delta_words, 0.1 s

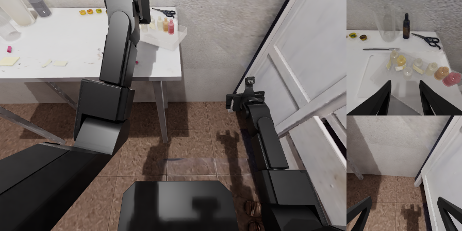R 300 500 400, 9 51 85, 99 -16 -1, 99. L -121 232 535, -3 49 87, 100 0 4, 43. Base. Camera 321, 0 86 51, 100 0 0

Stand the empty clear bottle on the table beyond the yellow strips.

R right 0 tipaway 0 L right 6 down 6 near 1 tipnear 2 cw 2 open 1
